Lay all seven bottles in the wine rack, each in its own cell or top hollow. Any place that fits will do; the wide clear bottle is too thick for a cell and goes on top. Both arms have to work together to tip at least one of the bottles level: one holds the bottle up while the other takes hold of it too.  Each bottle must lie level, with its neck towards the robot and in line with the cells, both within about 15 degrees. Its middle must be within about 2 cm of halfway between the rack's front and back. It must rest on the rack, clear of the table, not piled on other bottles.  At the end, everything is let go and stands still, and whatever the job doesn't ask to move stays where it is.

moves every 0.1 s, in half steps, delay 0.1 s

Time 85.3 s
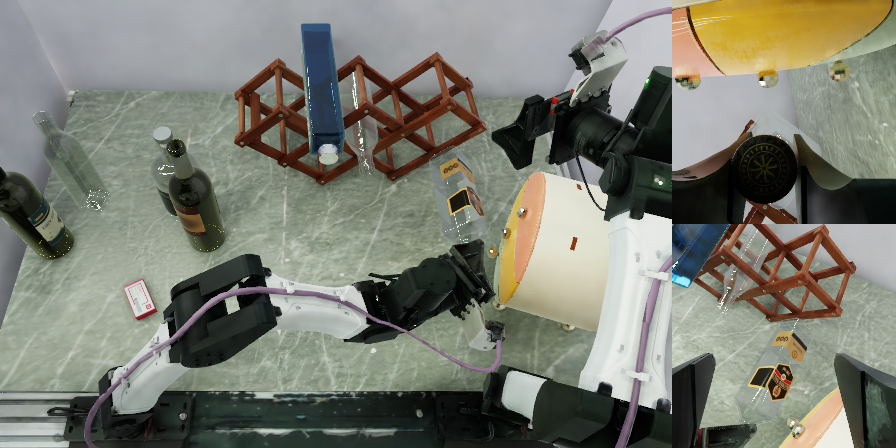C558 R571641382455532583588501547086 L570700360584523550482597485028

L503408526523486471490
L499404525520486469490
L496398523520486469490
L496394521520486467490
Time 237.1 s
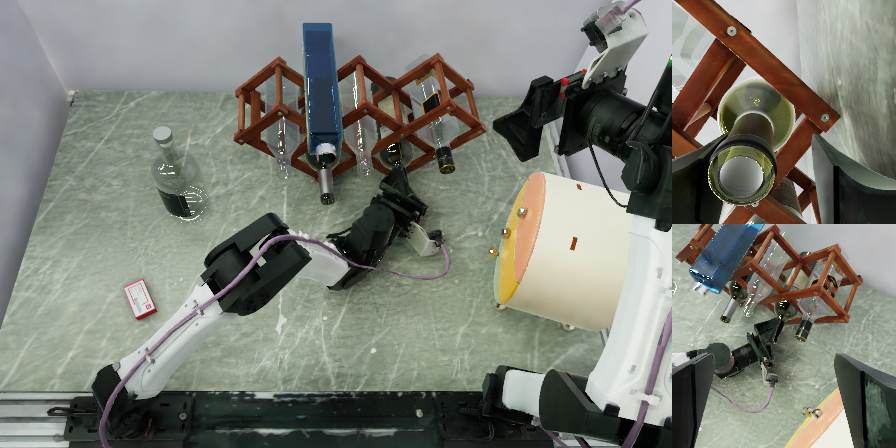C558 R565624372454532583587501548086 L540722413553511584491599493056

L507482403464494495500
L507482423475496495500
L484478430472490493500
L461476436470486492500
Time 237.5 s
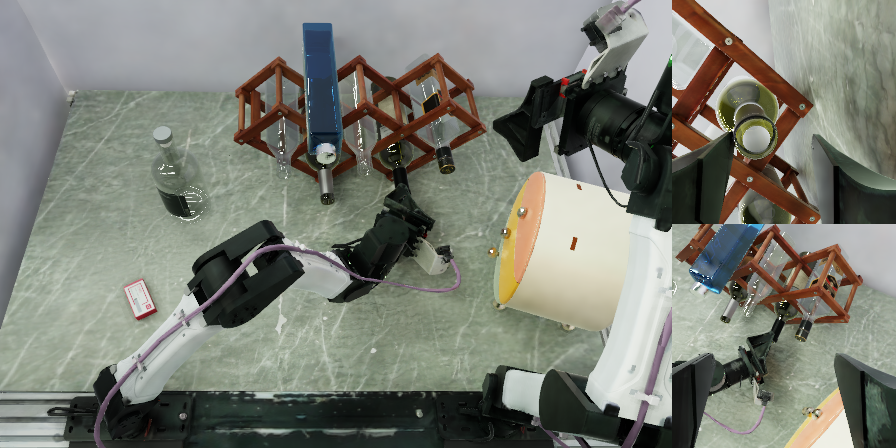C558 R565624372454532583587501548086 L542721400553523582491597478056

L449476439470484494500
L438464443472480491500
L436456444473480489500
L424458444473476489500
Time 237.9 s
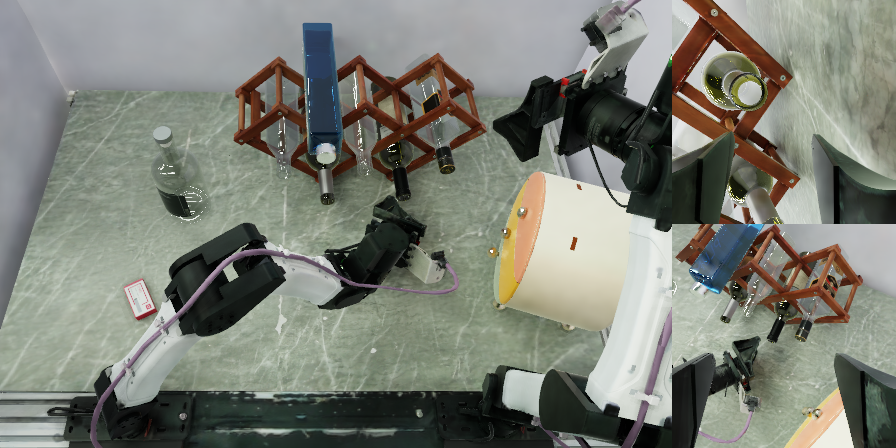C558 R565624372454532583587501548086 L535720392548534581495593464056

L435464460480480492500
L430466465480478492530
L424472466480478494530
L409476461477476496523
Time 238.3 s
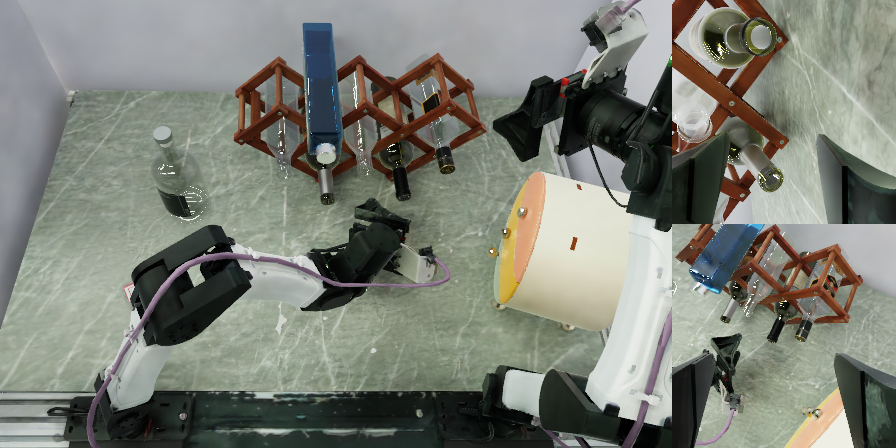C558 R565624372454532583587501548086 L526715386542540581502589454074

L425472470483480495500
L422468477483478495500
L414472478481476496500
L396480478477474498500
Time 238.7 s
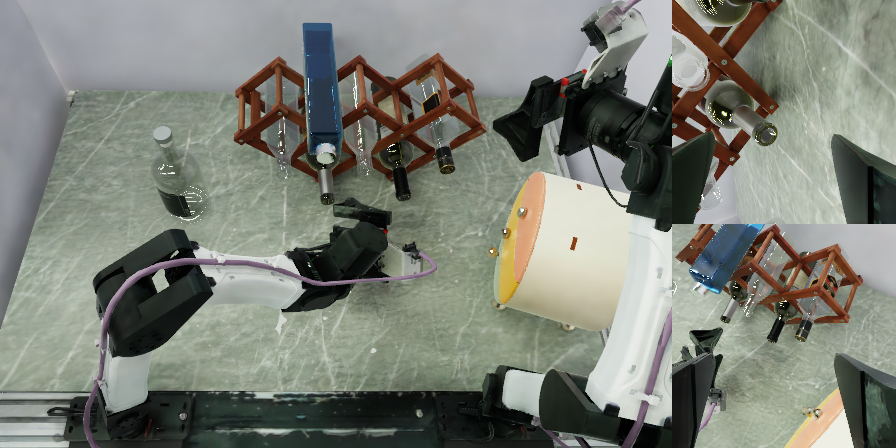C558 R565624372454532583587501548086 L516712381537547580509584447086

L409482485482476500500
L409476494479474498500
L408478498475474499500
L402480497473472499500
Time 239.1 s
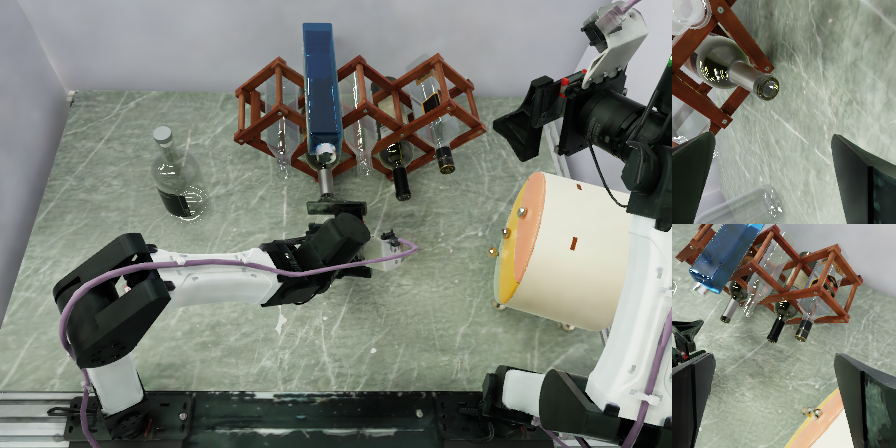C558 R565624372454532583587501548086 L505709379530553579516579441086

L401466505471472496500
L408456510468472492500
L423454513469476490500
L420438526467474486500
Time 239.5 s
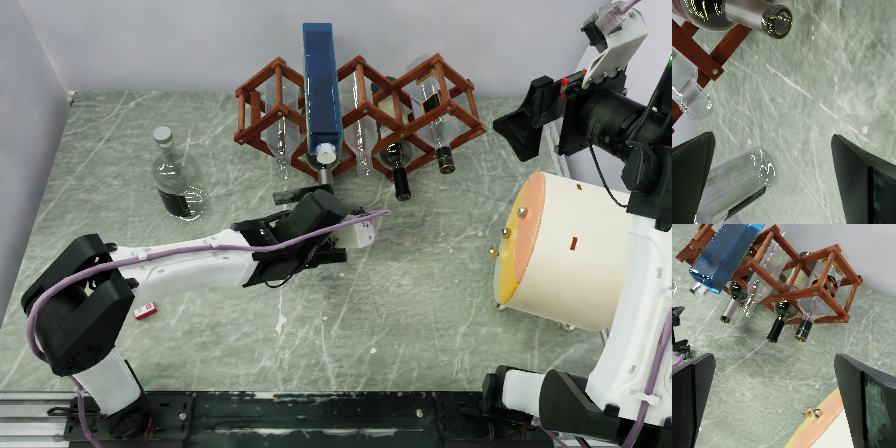C558 R565624372454532583587501548086 L490706381519563575527570434086

L411430532462474483500
L402416542461472479500
L394408544460470475500
L394416533460474475500
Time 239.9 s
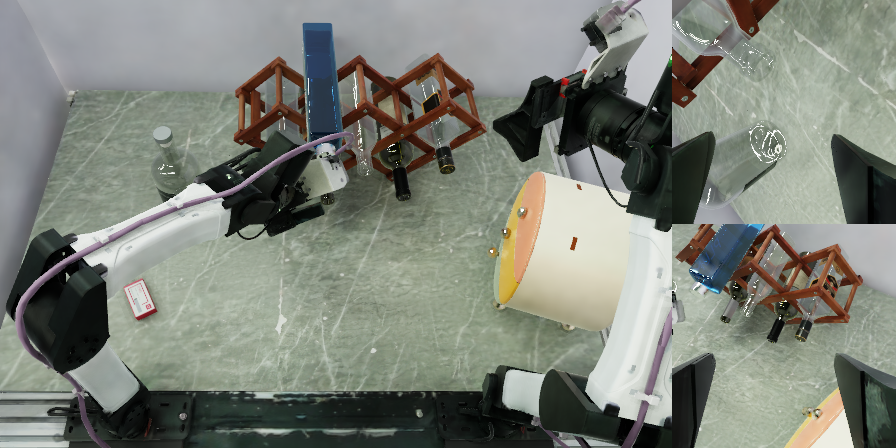C558 R565624372454532583587501548086 L477694391513571569544558431086

L397428525458478474500
L395446515456480472500
L391456505455480470500
L400470489457482470500
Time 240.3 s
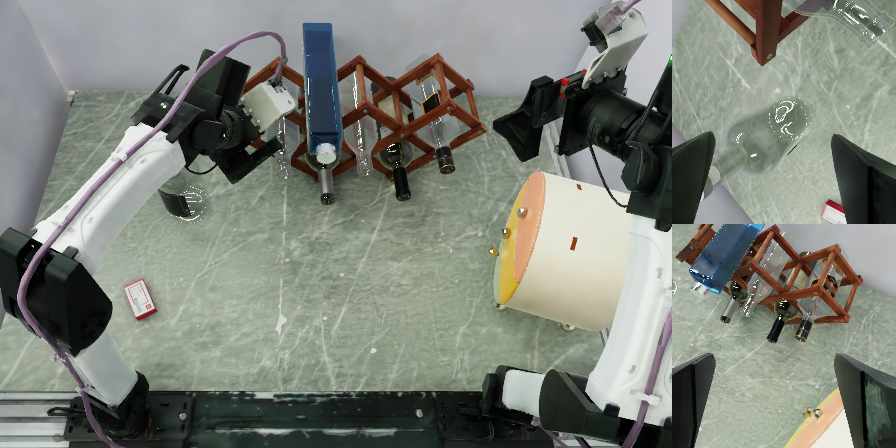C558 R565624372454532583587501548086 L458679401513577562563542435086

L412476477462486471500
L431488471464488473500
L464498471471496479500
L472504473473496479500
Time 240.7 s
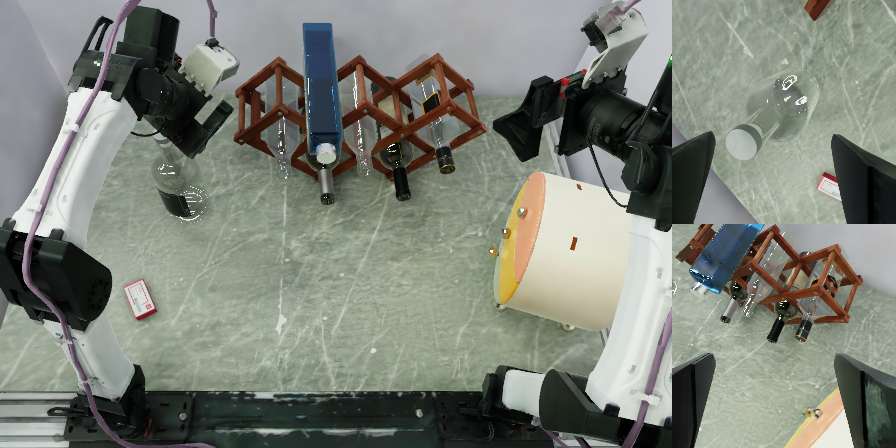C558 R565624372454532583587501548086 L442673402517582554575525439086

L476510472473496479500
L471506477475494478500
L468504482478492480500
L482502483483496485500
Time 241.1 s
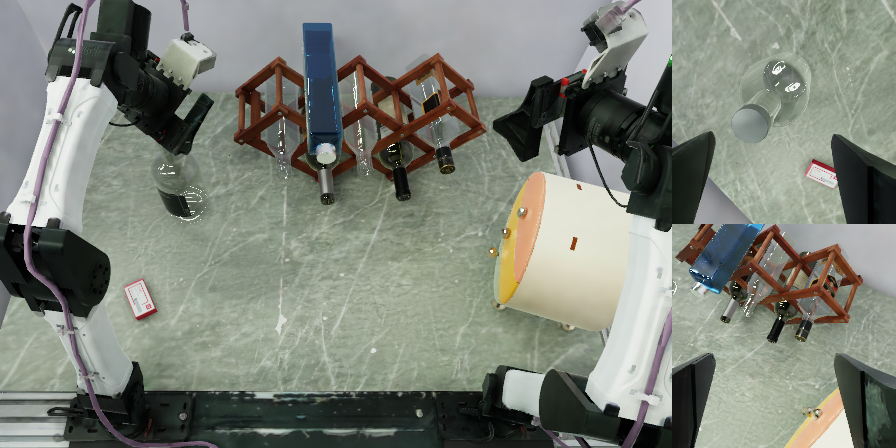C558 R565624372454532583587501548086 L436674401521586547580513441086

L493502485485498487500
L496502489489500488500
L492504491490498490500
L487504495490496490500
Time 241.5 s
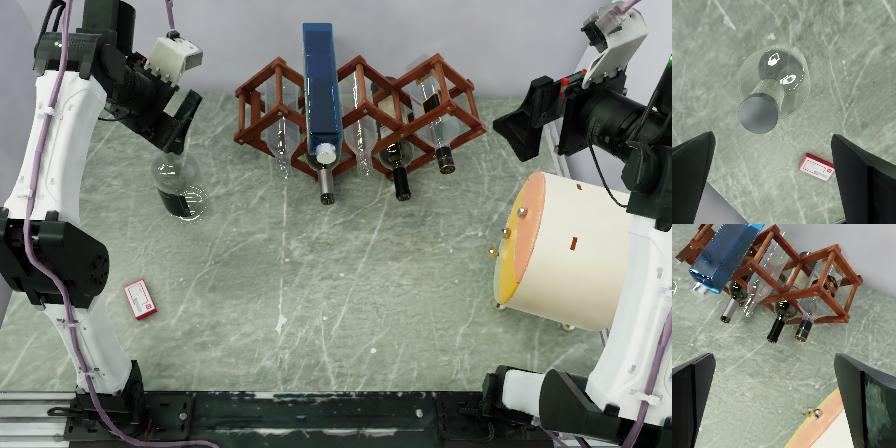C558 R565624372454532583587501548086 L434675400523587543582507443086

L487504496490496490500
L487502498492496489500
L493502495492498491500
L498500492495500493500
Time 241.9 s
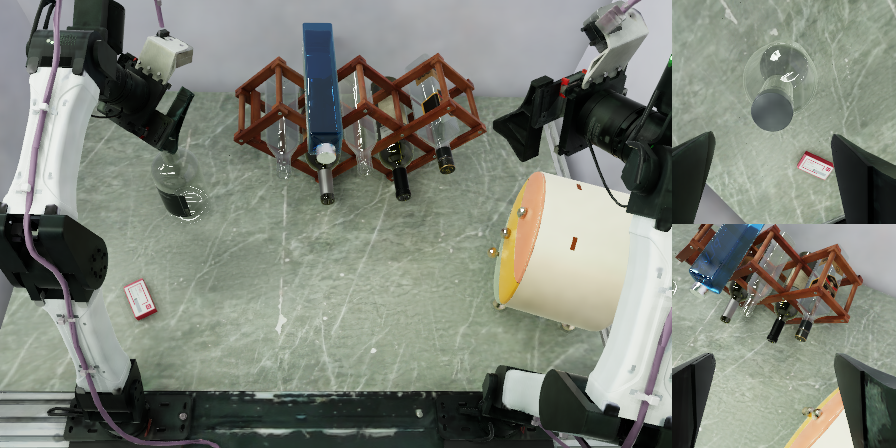C558 R565624372454532583587501548086 L431676401524588542583504445086

L504496491495502493500
L506496491495502495500
L504496491495502495500
L505498493497502495500
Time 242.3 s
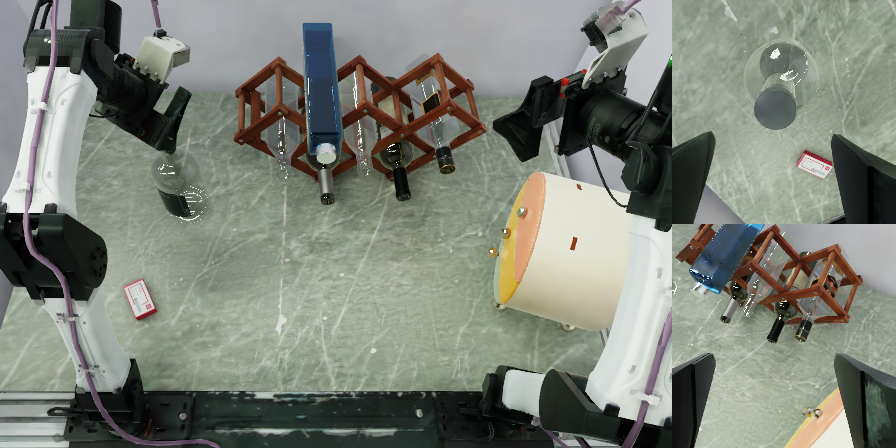C558 R565624372454532583587501548086 L430676401524588541584502446086

L505498493497502495500
L503500495
hold
hold
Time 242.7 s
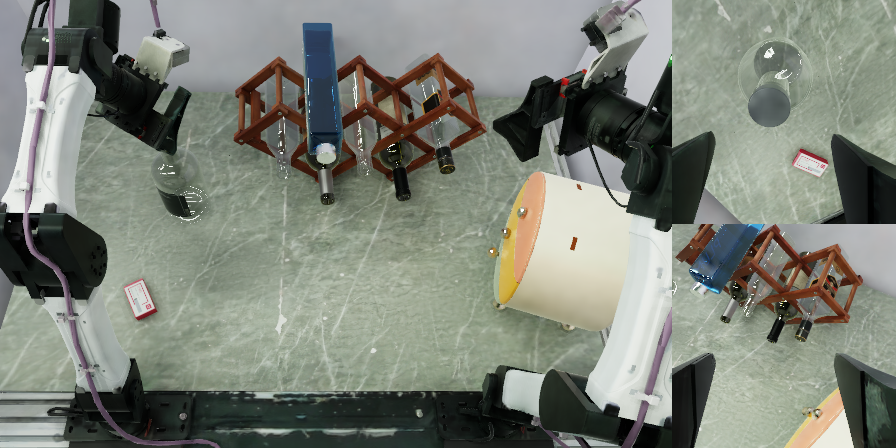C558 R565624372454532583587501548086 L431676400526588540584500445086

hold
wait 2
L500518508500506502500
L499536515500512502500
L504552520500514502500
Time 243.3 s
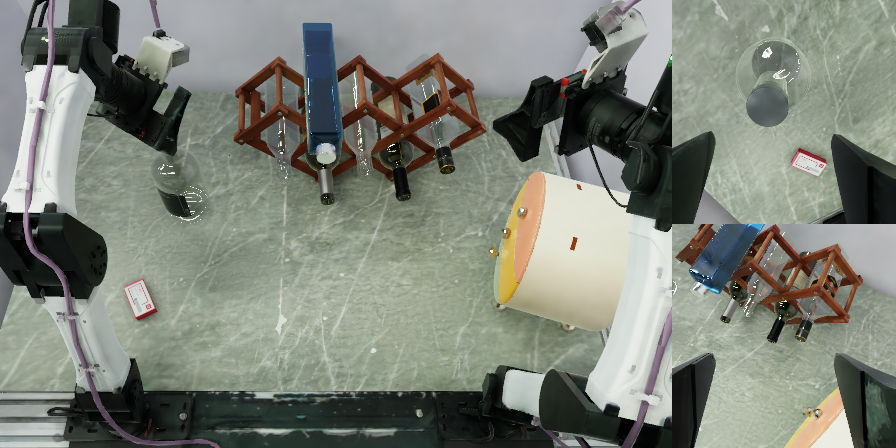C558 R565624372454532583587501548086 L431676400527588539584499445086

L507564523500512502500
L509558527502510502500
L510546529506508501500
L509536527508508500500
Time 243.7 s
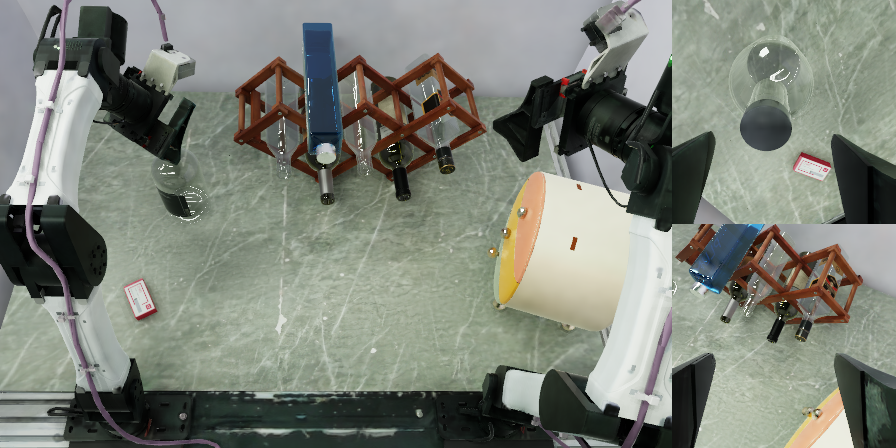C558 R565624372454532583587501548086 L431683401528589536582497442086

L511532522506506501500
L510528518506506501500
L512526518506506501500
L509528515504504501500
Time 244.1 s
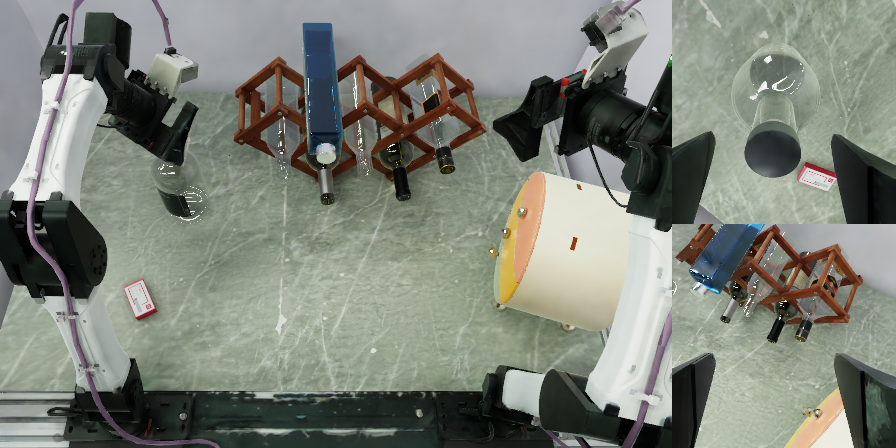C558 R565624372454532583587501548086 L431687403529588537581498442086

L511528514504504501500
L511522512504504501500
L510518510504504501500
L510512508502504502500
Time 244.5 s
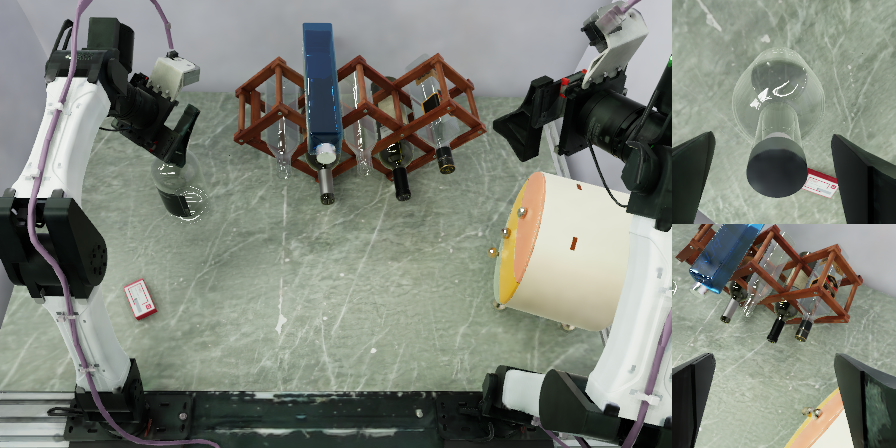C558 R565624372454532583587501548086 L432689404529588537581498442086

L511512506502504502460
L511512504502504502460
L511510504502504502460
L509510502500504502460
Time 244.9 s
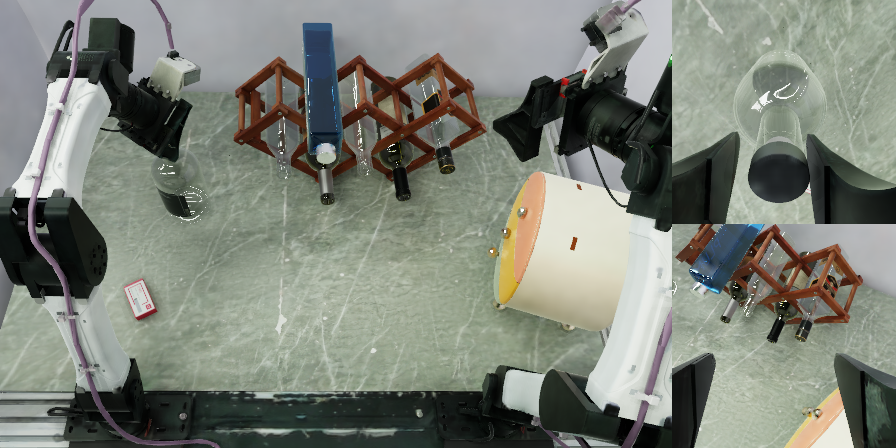C558 R565624372454532583587501548086 L432690404529588538581498442046

L506504501502504502460
L500502502502502502471
L498502502502502502471
L498500502502502502471
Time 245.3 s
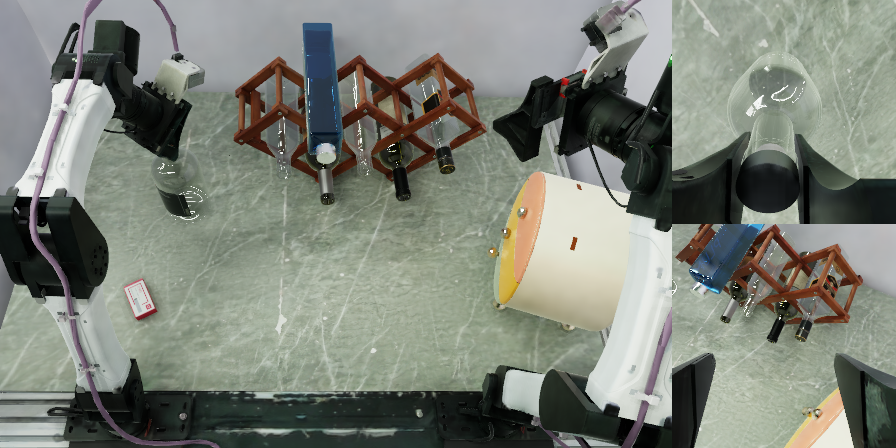C558 R565624372454532583587501548086 L433691404529588537580498441030

hold
hold
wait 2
L499474506506500501490
L498448511513502502490
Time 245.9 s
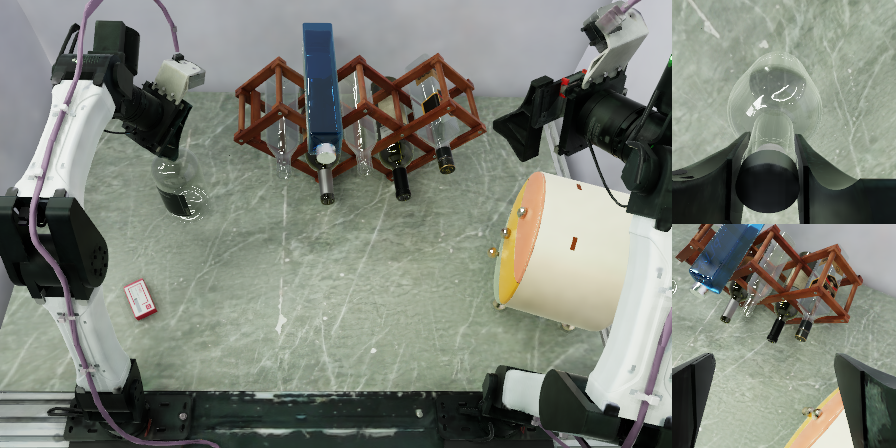C558 R565624372454532583587501548086 L433691404529588538580499440030

L489422516523504512490
L480398520531506524490
L476384523544508534490
L476374525551508541490
L482366524560508543490
